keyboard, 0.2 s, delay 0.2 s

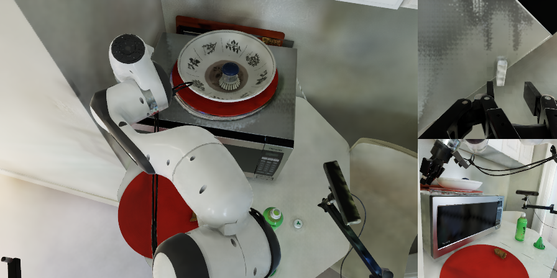R -250 687 590, -24 88 42, -88 -1 -48, 37. Camera 1039, 0 86 51, 100 0 0

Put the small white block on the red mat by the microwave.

> a1 f5 w1 x1
